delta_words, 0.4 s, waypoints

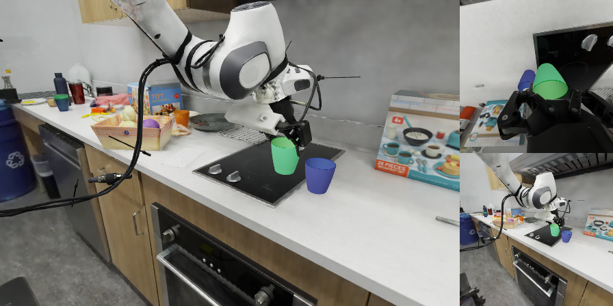R 146 238 618, 32 90 31, -67 -2 75, 78. Camera 351, 0 37 93, 100 0 0

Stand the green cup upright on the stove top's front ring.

R left 25 down 4 away 141 tipnear 2 ccw 9 close 40
